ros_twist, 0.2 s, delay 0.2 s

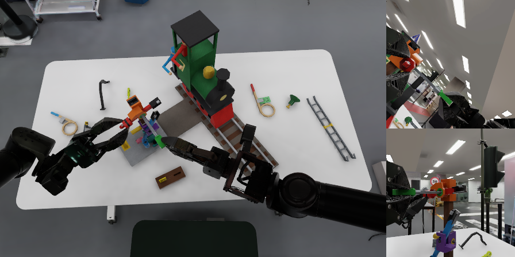R 379 67 249, 41 91 1, 0 1 -100, 9. L 430 185 240, 40 -86 32, -51 -50 -70, 23. Camera 161 -12 856, 39 1 -92, 0 -100 -1

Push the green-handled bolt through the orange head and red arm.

right_twist: {linear: {x: 0.045, y: 0.033, z: 0.001}, angular: {x: 0.00, y: 0.00, z: 0.00}}
right_gripper: {position: 0.000}
left_twist: {linear: {x: 0.000, y: 0.000, z: 0.000}, angular: {x: 0.00, y: 0.00, z: 0.00}}
left_gripper: {position: 0.000}
